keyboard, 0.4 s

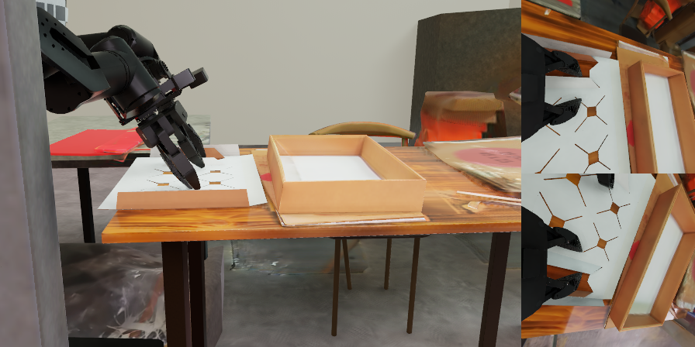R -141 276 972, 53 85 4, 36 -19 -91, 52. L -150 276 1217, 50 85 19, 6 18 -98, 56. Camera 292, 0 25 97, 100 0 0

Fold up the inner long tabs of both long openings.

R> f7 s5 i11 j4 z11 L> f8 w5 k12 l1 z5
